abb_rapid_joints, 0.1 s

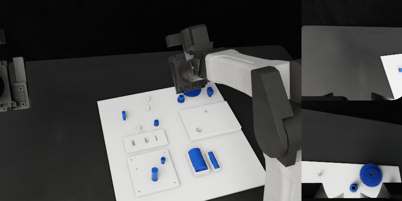R joints 10 110 79 -17 0 -1, 475 -165 72, 66 12 -74, 19 -98 1, 30. L joints 1 73 72 -40 1 -1, 342 251 218, 74 -1 -67, 1 -100 2, 74. Camera -126 4 706, 67 -8 -74, -13 -99 0
T_ROB_R: MoveAbsJ [10.1,110.0,79.4,-17.1,0.1,-0.7], vmax, fine, tool0;
T_ROB_R: g_MoveTo 30.4;
T_ROB_L: MoveAbsJ [0.7,73.1,71.6,-40.3,0.9,-0.5], vmax, fine, tool0;
T_ROB_L: g_MoveTo 73.8;

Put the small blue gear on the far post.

T_ROB_R: MoveAbsJ [9.7,112.3,78.9,-16.9,-0.2,-0.2], vmax, fine, tool0;
